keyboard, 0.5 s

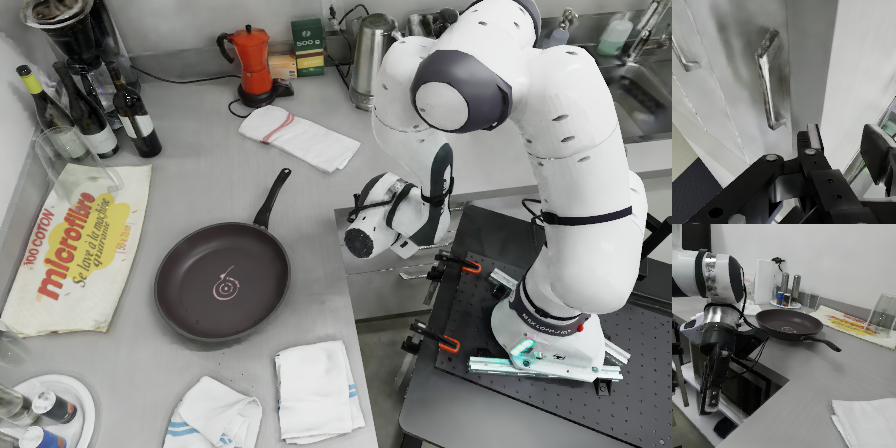R 216 935 746, 51 50 70, -5 -80 60, 31. Camera 976, 0 81 59, 100 0 0

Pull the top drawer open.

> d1 f46 w4 i1
